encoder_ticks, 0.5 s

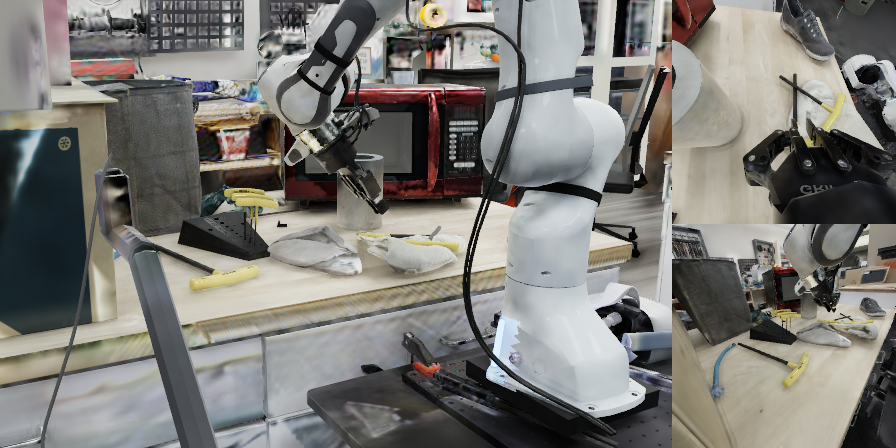R joints 15 15 -2 -122 -32 109 -54, 478 -19 81, -24 -58 -78, -97 18 16, 23. Camera -737 744 415, 85 -47 -25, -48 -88 0
2215,2220,2020,665,1686,3286,1439,23

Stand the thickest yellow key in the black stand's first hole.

2227,2221,2014,652,1670,3284,1496,23
